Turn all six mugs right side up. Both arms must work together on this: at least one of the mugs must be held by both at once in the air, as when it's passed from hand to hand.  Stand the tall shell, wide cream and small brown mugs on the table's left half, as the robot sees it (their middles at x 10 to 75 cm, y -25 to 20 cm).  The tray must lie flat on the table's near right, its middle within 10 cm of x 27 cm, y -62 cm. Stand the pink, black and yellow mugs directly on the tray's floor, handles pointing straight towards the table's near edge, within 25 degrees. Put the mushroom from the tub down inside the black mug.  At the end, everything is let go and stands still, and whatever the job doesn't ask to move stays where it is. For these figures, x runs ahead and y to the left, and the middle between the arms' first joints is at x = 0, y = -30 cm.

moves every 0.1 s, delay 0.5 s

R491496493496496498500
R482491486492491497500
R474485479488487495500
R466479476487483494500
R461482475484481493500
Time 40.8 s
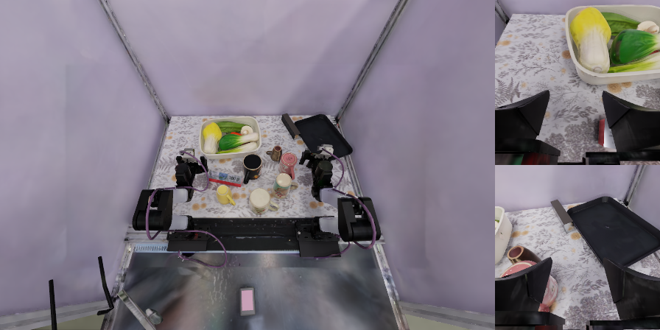C560 R576706389510512599599508489087 L425718390506521597600497494088

R460491471480480492500
R471501477482485493500
R472501474482485492500
R471498472482484492500
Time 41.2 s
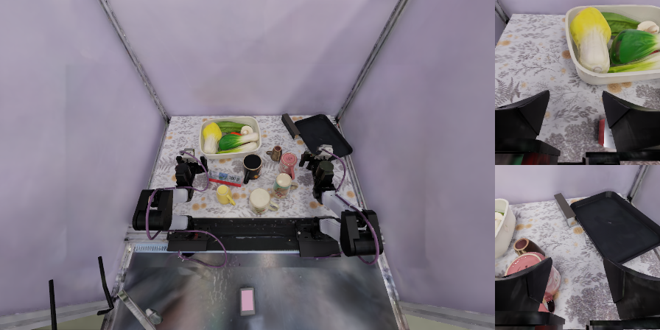C560 R573703385505517598600507494087 L425718390506521597600497494088

R475494477486486493500
R472492475488484494500
R471499472486484493500
R464503467484480492500
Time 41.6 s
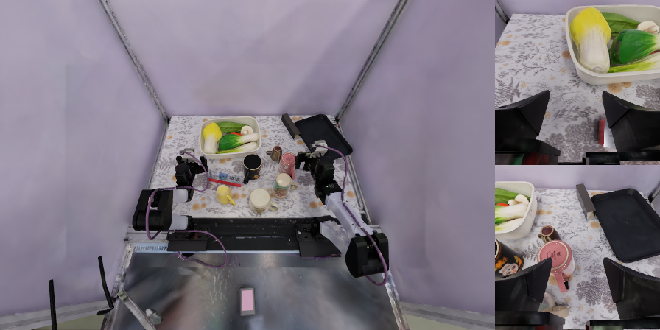C560 R563697379490529595599502510087 L425718390506521597600497494088

R462501467484480493500
R474501476488485494500
R478502478489487495500
R481502480490488495500
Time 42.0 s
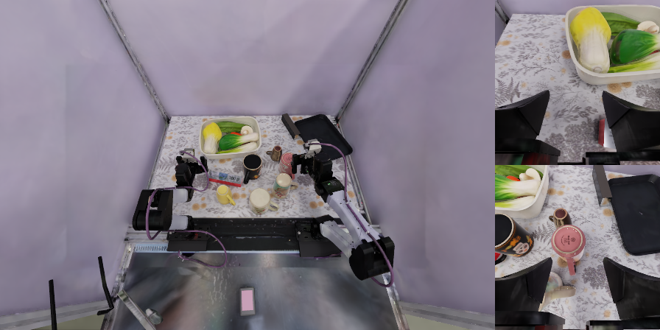C560 R556697372480544588597499522087 L425718390506521597600497494088

R479498481491488496500
R480495484493489497500
R484493487495490498500
R486493489496492498500
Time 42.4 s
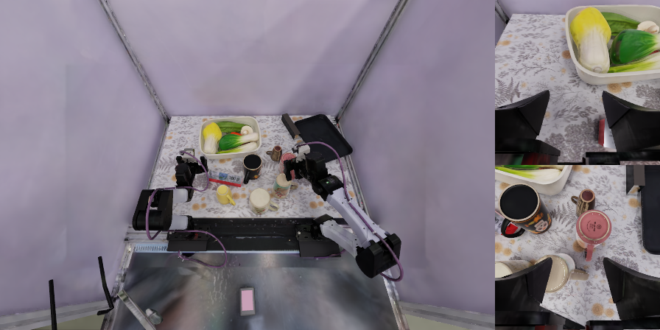C560 R546698364469557576592499539087 L425718390506521597600497494088

R487493491497493499500
R487492492498493499500
R488492493498493499500
R488491493498493500500
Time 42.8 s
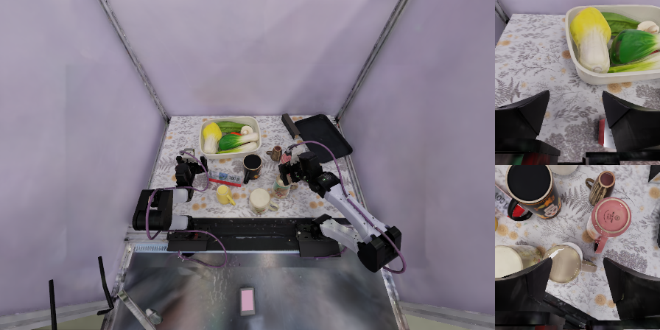C560 R542701359465567566588499547087 L425718390506521597600497494088

R488490495499494500500
R491490496500495501500
R492490498501496501500
R494490499501497501500
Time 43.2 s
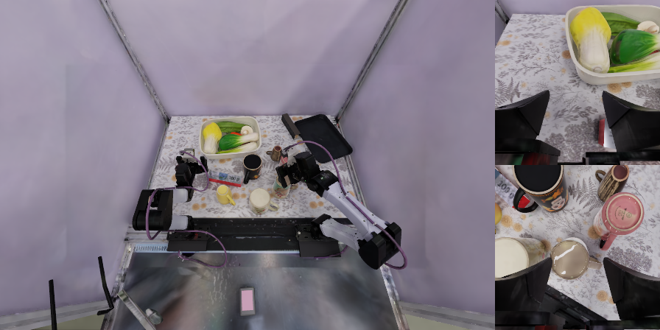C560 R539702356464571561586500552087 L425718390506521597600497494088

R494489500502497501500
R494489500502497501500
R494489501502497501500
R495490501502497501500
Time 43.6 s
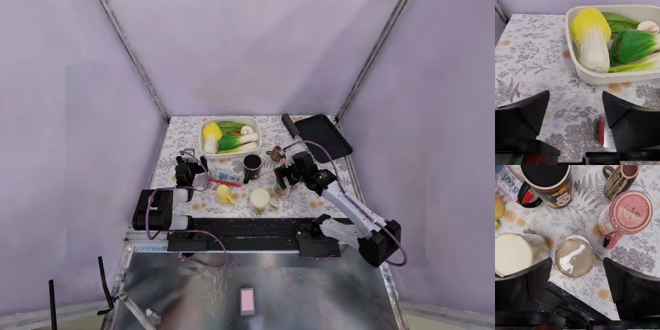C560 R538702355463573557584500554087 L425718390506521597600497494088

R496494501
R498498499
hold
hold
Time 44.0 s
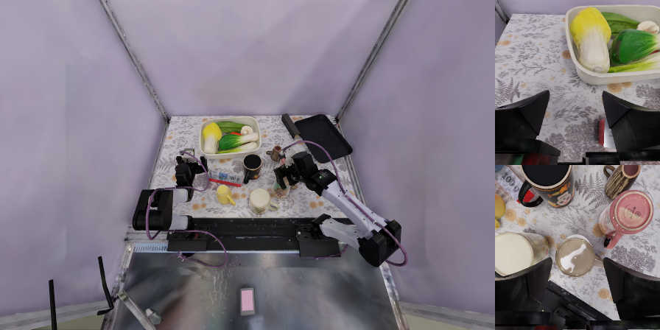C560 R537702354462573557584500555087 L425718390506521597600497494088

hold
hold
R500511501
R500520502500499500500
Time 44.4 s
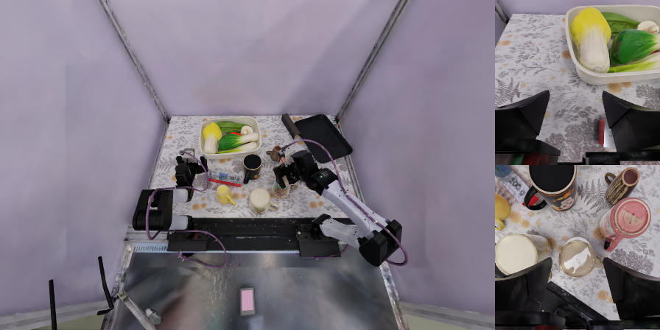C560 R536700355460572558583500556087 L425718390506521597600497494088

R500527502
R501526502
R501522503
R500518504
R501519504
R502519503
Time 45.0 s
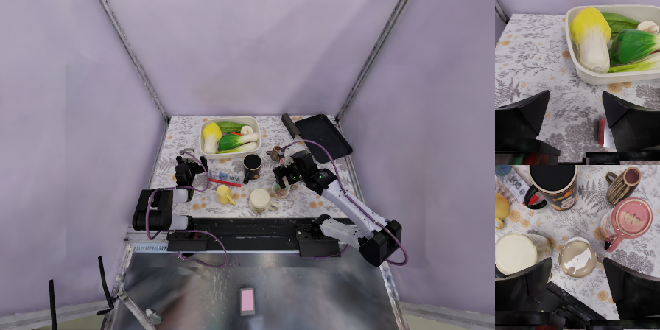C560 R536701355460572557582500557087 L425718390506521597600497494088

R501515503
R501515502
R502516502
R503518501
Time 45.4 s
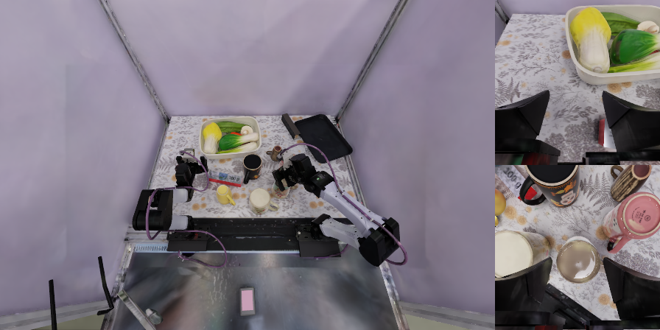C560 R536706354459572556581500559087 L425718390506521597600497494088

R503516501
R502513502
R502510502
R502510501
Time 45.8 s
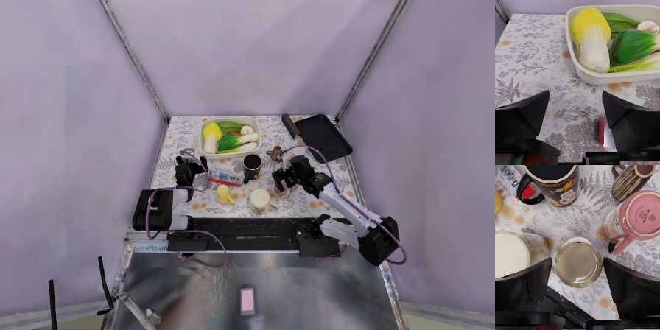C560 R535709355459572556581500559087 L425718390506521597600497494088

R503510500
R503510500
R503508500
R502503501
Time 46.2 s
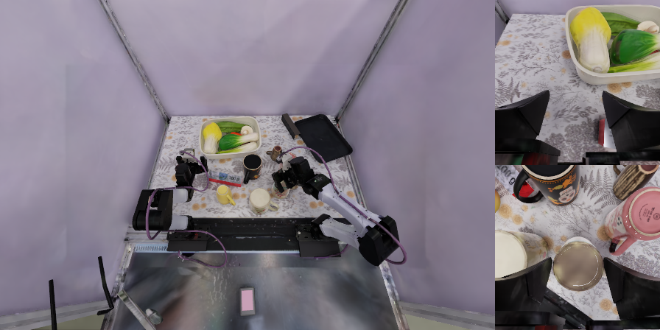C560 R535711355459572556581500559087 L425718390506521597600497494088

hold
hold
hold
hold
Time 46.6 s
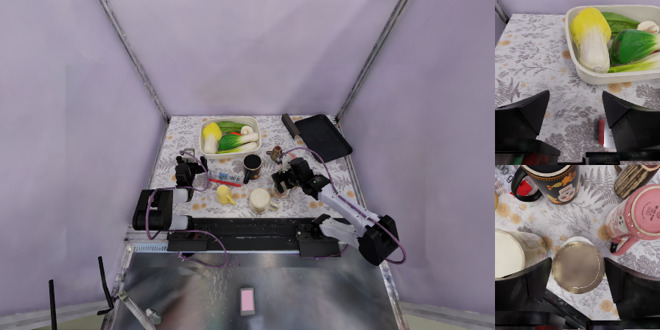C560 R536713355459572556581500559087 L425718390506521597600497494088

hold
R501499500 L503489496497502496460
R501496501 L507478492495505491460
R501496501501501500460 L510464488493507486469
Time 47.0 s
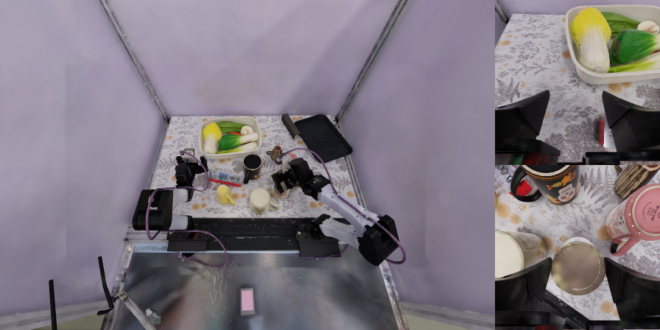C560 R535713355459572556581500559087 L425718390506521597600497494088

R501496501501500500460 L515453488492510482500
R500497500500500500460 L516457485488511481500
R500496501500500500460 L520467479483513480500
R500497500500500500460 L518483480483512483500
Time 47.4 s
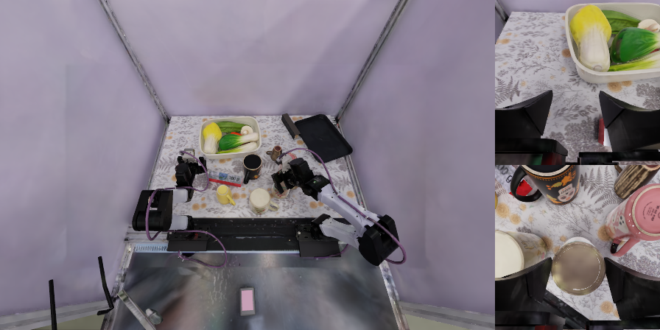C560 R536713355459572556581500559087 L425718389507524597600496494063

R499481503502500501490 L519480477483513481500
R497466505504500502490 L520473476483513480500
R496442506504500504490 L522460475484514477500
R493419510507500506490 L524448474486515476500
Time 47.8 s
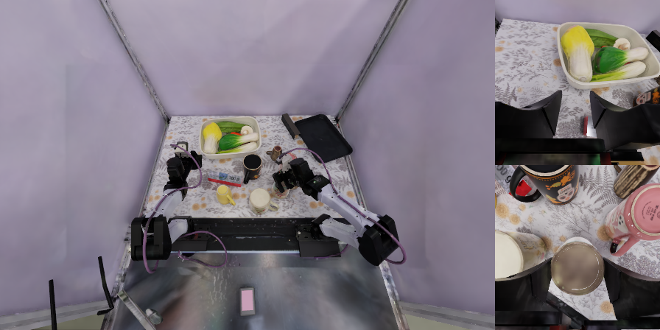C560 R536713355459572557581500558079 L428702387516522596598482488047

R490425513509500508490 L520464478489512482500
R484427514506501514490 L521467475487512481500
R481436511499501518490 L522468474486513480500
R478444510494502522490 L521457473486513478500
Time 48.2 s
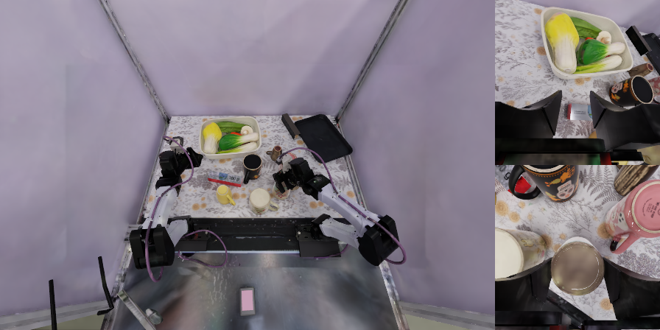C560 R536713354460573555581500558079 L431697383527532591593466484047

R472444513495502526490 L521451475487514478500
R473455510498501524490 L519464477488512481500
R472461509497500525490 L520466477487513481500
R470462510497501527490 L520466476486513479500
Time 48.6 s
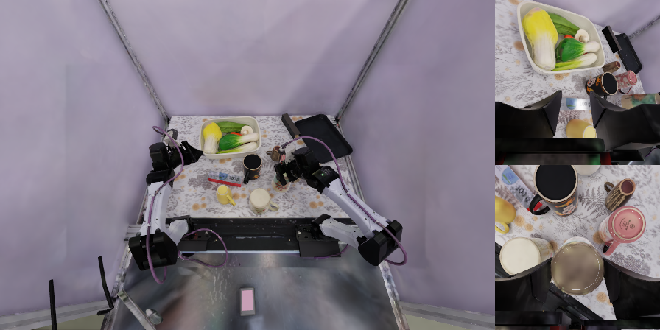C560 R535695356458570557582503557079 L436683378543535583582447479047

R472461512500501525490 L517468481489510483500
R468455516502501527490 L522467487490511481500
R465451518502501530490 L529468492488512479500
R463450520501502533490 L536467500487514476500
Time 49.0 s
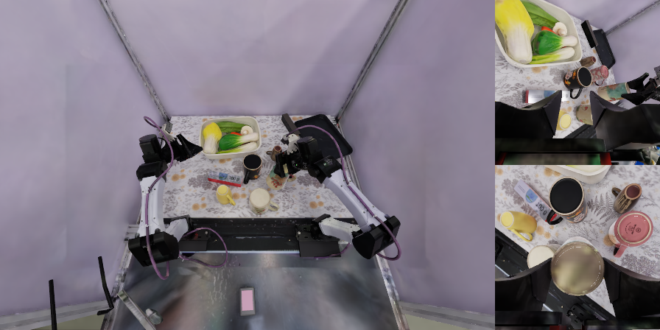C560 R531688359450569552583521552079 L440670373556533576570432478047

R462449521500502535490 L541465505487515475500
R462449520499502536490 L539465507489514477500
R462452518498501536490 L534463508492512479500
R464456516496501536490 L522467504497508485500
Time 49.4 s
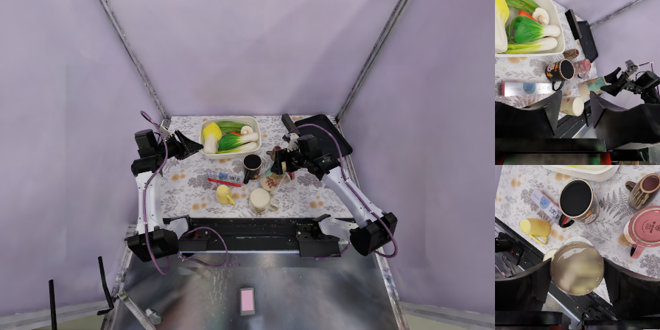C560 R528687360443567548581538544079 L444663370566531568557420481047

R465458514496501535490 L512473500500506490500
R466457514496502535490 L505478497503504494500
R466454514497502535490 L503483497503504496500
R466451515498502536490 L503485497504503498500
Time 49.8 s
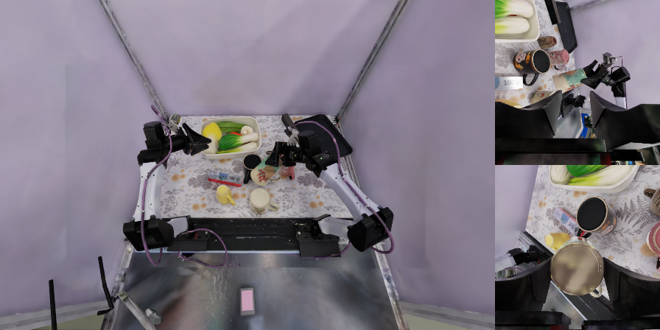C560 R522683364434558548575556535079 L454659372578527557540409489047

R467450515498502536490 L503487497504503498500
R466448513499501536490 L502489497504503499500
R466447510499501536490 L502493498502502499500
R466445509499501537490 L501496498
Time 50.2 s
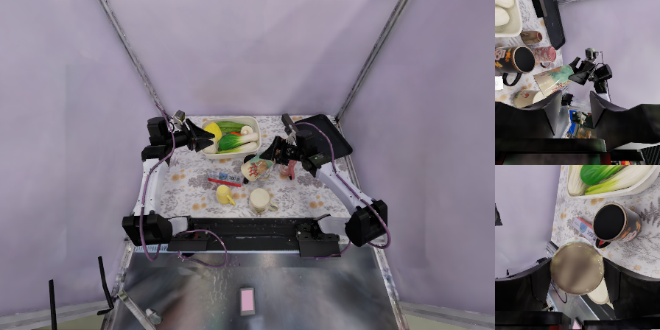C560 R514682369425545548560578520079 L459654374583521553528404493047

R468444509500502537490
R477446507503502530490
R481445507505503528490 L500502500
R484445506506503527490 L500502501
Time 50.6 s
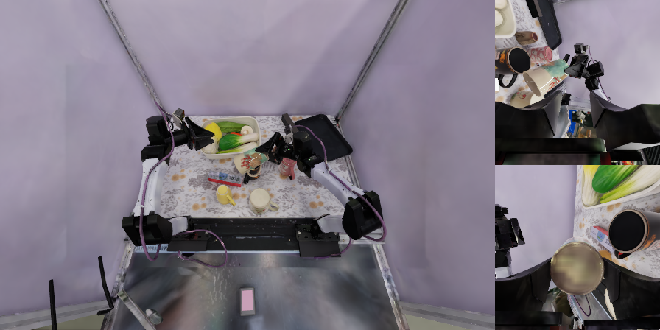C560 R508681375421533551541591505079 L460651374584518551526404490047

R483446506506503526490 L500502501
R485451504506502523490
R488453502506502521490
R490452501507502521490 L500502501
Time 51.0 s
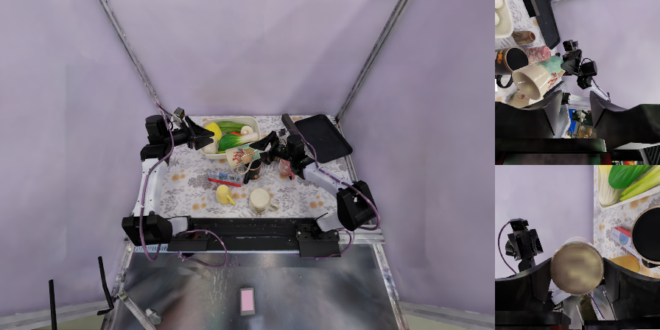C560 R501680378417522552521597493079 L460650373585517551526404489047

R490451501507502521490
R489452501507502522490
R490453501507502521490
R493453499509501518490
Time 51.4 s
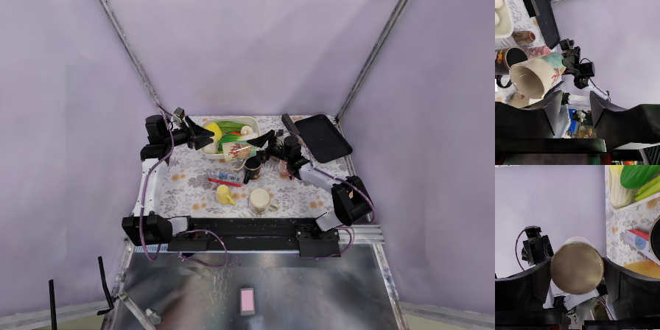C560 R497679380417515554509599487079 L460650373585517551526404489047

R496452497510501516490
R498451495512500515490
R498452495512500514490
R497453494512499513490
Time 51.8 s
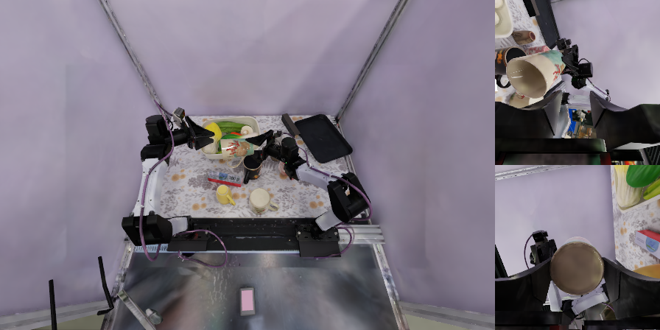C560 R495678382418511556502599483079 L460650373585517551526404489047

R497454494512499512490
R498457494512499512490
R499459495512500510490
R501463497511500509490
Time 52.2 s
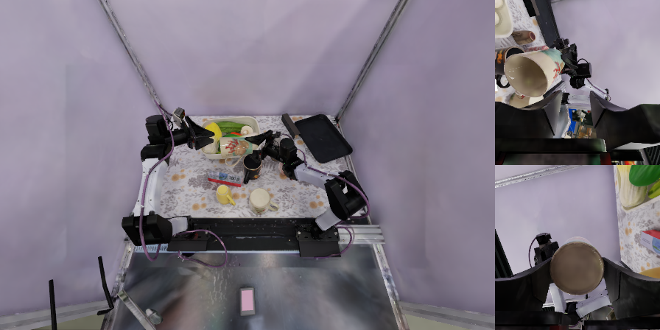C560 R493678383419508558496598481079 L460650373585517551526404489047

R502469498510501507490
R502474499508501505490
R502479499507501504490
R502484499505500502490
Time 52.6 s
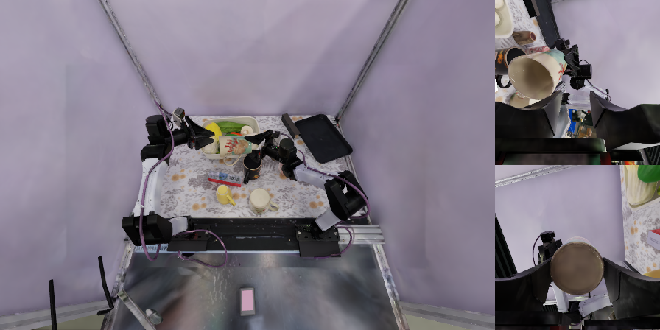C560 R492675382418504557492598482079 L460650374584517551526404489047

R501489500503500501490
R500495500
hold
R500505501
